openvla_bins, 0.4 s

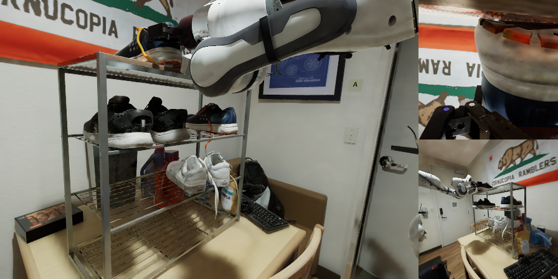R -136 -279 592, -74 -16 65, -67 16 -72, 81. Camera 541, 6 -98 -16

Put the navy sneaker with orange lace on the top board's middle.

129 127 128 127 127 128 255
